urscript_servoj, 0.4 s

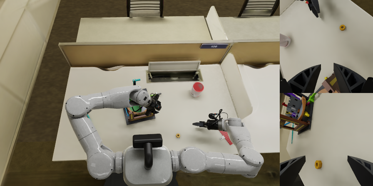R joints 5 8 -40 -80 79 34 69, 275 -388 77, 25 80 -54, 21 -59 -78, 76. L joints -24 -62 17 -109 -52 24 -41, 339 -106 233, 2 -53 -85, -79 51 -34, 33. Camera -106 45 1272, 48 -3 -87, -4 -100 1
servoj([0.0802, 0.1377, -0.7058, -1.3951, 1.3819, 0.6019, 1.2032]) # right
rq_move(38) # right
servoj([-0.4125, -1.0764, 0.2968, -1.9069, -0.9007, 0.4257, -0.7170]) # left
rq_move(160) # left

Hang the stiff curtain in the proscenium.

servoj([0.0813, 0.1448, -0.4877, -1.2770, 0.8531, 0.6553, 1.2706]) # right
rq_move(1) # right
servoj([-0.4127, -1.0780, 0.2968, -1.9033, -0.9015, 0.4268, -0.7192]) # left
rq_move(157) # left
